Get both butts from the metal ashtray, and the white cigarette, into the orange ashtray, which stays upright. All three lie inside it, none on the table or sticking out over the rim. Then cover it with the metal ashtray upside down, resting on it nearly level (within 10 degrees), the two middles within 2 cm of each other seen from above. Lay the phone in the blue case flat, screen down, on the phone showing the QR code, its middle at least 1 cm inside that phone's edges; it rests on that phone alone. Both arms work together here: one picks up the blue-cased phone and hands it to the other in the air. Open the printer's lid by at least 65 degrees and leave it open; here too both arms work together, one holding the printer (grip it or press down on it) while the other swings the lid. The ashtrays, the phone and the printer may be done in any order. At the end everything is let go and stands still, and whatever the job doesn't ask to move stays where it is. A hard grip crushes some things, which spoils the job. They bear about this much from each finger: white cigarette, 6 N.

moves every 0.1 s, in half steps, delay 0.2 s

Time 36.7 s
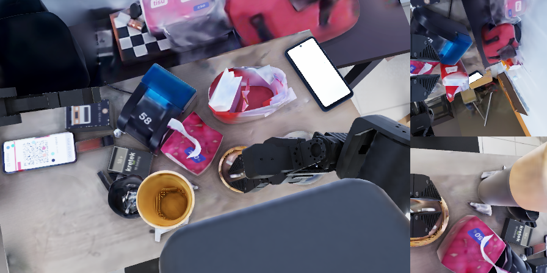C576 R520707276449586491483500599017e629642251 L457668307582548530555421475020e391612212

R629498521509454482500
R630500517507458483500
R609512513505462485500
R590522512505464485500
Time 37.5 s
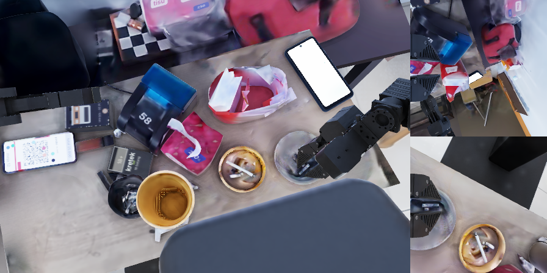C576 R554706280473593476434500575017e645605265 L457668307582548530555421475020e391612212

hold
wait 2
R499508502
R497516503500502500500
R498528501500504500500
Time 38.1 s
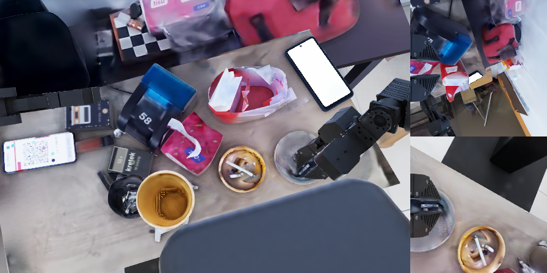C576 R554707280473593476433500574017e645608263 L457668307582548530555421475020e391612212

R498536501500506500500
R501528498
R501516498
R500506500500500500490
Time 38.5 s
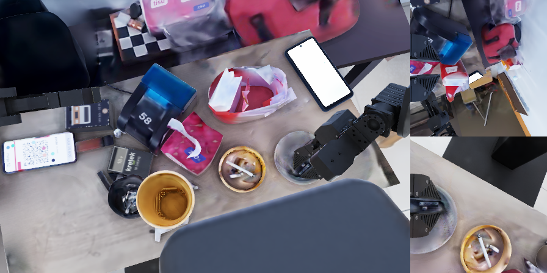C576 R554712281473593477435499576017e644614261 L457668307582548530555421475020e391612212

R500502500500500500490
R500500500500500500493
hold
hold
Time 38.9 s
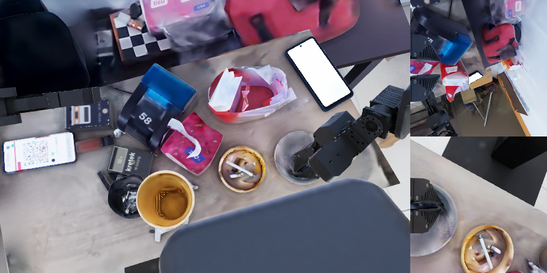C576 R554714281472593477435500576007e644616260 L457668307582548530555421475020e391612212

hold
R500488500
R498474499500500500507
R478460504499512504500
R456452508498524508500
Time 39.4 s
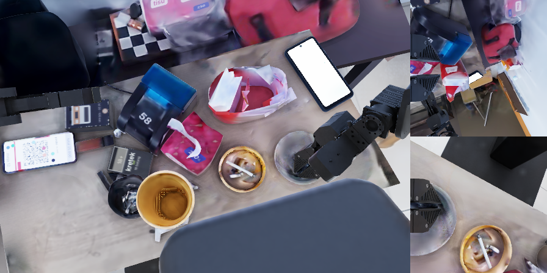C576 R553712280472593477435500576007e644615260 L457668307582548530555421475020e391612212

R419464512494542513500
R387480515493556517500
R376492511492558521500
R380496511494552521500
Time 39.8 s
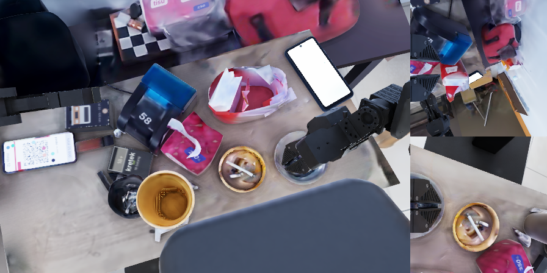C576 R543706283463591482455499589007e642621258 L457668307582548530555421475020e391612212

R422502504495536515500
R454504499495522511500
R487506500497512503500
R498504499
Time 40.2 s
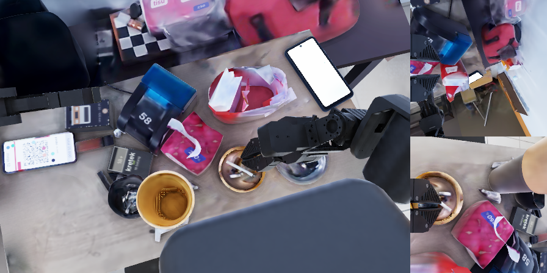C576 R524706285448585493486499599007e631642250 L457668307582548530555421475020e391612212

hold
hold
hold
R501506498
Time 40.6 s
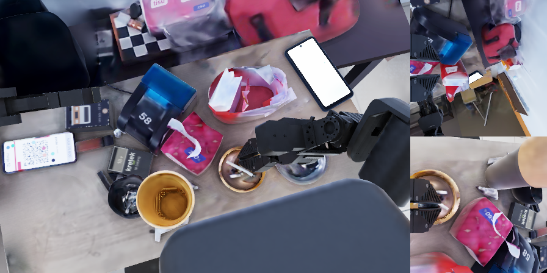C576 R523706285447585494489500599007e630644248 L457668307582548530555421475020e391612212

R501512498
R499520498
R499526498
R501522496
R503516497
